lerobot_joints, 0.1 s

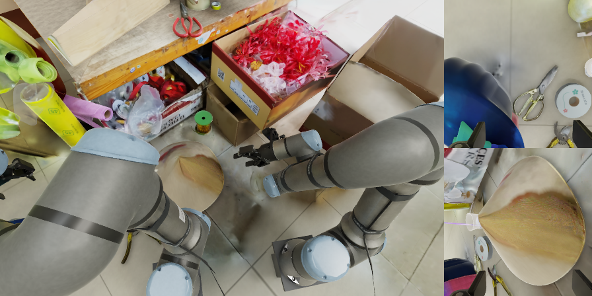R joints -77 -110 -144 11 132 36, 406 -75 243, 16 73 -67, -15 -65 -75, 87. L joints -25 -103 -98 -69 90 32, 356 675 360, 0 -1 -100, 55 -84 0, 88. Camera 18 125 1096, 47 -14 -87, -17 -98 7
{"right_j1.pos": -76.6, "right_j2.pos": -110.0, "right_j3.pos": -144.3, "right_j4.pos": 10.6, "right_j5.pos": 132.2, "right_j6.pos": 36.1, "right_grip.pos": 100, "left_j1.pos": -24.6, "left_j2.pos": -103.3, "left_j3.pos": -97.8, "left_j4.pos": -69.3, "left_j5.pos": 90.3, "left_j6.pos": 31.9, "left_grip.pos": 100}

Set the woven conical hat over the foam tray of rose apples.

{"done": true}
